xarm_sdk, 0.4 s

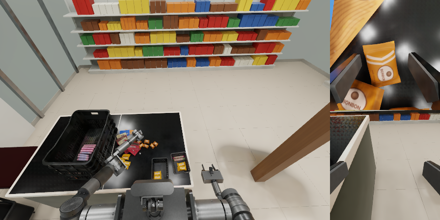R 374 -425 105, 93 -1 -37, -2 -100 -1, 80. L 747 277 24, 38 21 -90, 48 -88 0, 50. Camera -101 -47 1312, 70 -2 -71, -4 -100 -1
right.set_servo_cartesian([374.4, -425.0, 105.5, -177.9, -68.1, -2.9])
right.set_gripper_position(850)
left.set_servo_cartesian([747.1, 277.4, 23.7, 180.0, -25.7, 28.5])
left.set_gripper_position(537)

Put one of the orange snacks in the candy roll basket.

right.set_servo_cartesian([374.4, -425.0, 105.5, -177.8, -68.1, -2.9])
right.set_gripper_position(843)
left.set_servo_cartesian([746.7, 276.7, 19.7, 179.9, -25.7, 28.5])
left.set_gripper_position(429)
